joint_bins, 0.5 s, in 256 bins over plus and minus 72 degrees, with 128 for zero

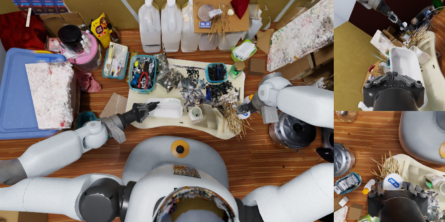R joints -106 -66 36 113 -30 32 -7, 382 -263 168, 0 0 -100, -25 97 0, 56. L joints 138 -4 -56 -129 4 -11 -11, 361 127 213, 61 -72 -32, -60 -15 -79, 4. Camera 112 54 1128, 23 3 -97, 13 -99 0

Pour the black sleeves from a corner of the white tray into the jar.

128 128 128 128 128 128 128 39 125 121 116 128 88 137 161 0
